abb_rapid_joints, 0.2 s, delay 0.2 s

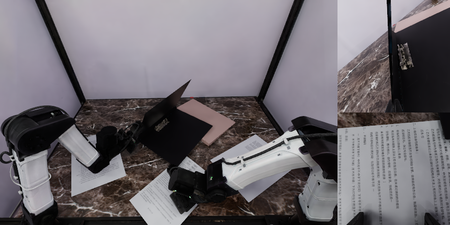R joints 83 104 55 -18 18 38, 112 -30 16, 36 33 -87, 64 -77 -3, 71. L joints -34 108 30 66 -1 26, 371 154 74, 81 -53 -26, -59 -69 -42, 1. Camera -185 2 657, 77 1 -64, 0 -100 -2
T_ROB_R: MoveAbsJ [83.5,103.7,55.2,-17.7,18.2,37.7], vmax, fine, tool0;
T_ROB_R: g_MoveTo 71.2;
T_ROB_L: MoveAbsJ [-34.1,108.5,29.9,65.6,-1.2,26.2], vmax, fine, tool0;
T_ROB_L: g_MoveTo 1.5;

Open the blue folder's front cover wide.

T_ROB_R: MoveAbsJ [83.3,97.1,64.9,-39.2,16.8,38.9], vmax, fine, tool0;
T_ROB_R: g_MoveTo 71.7;
T_ROB_L: MoveAbsJ [-12.4,104.5,28.2,62.8,37.6,24.1], vmax, fine, tool0;
T_ROB_L: g_MoveTo 0.0;
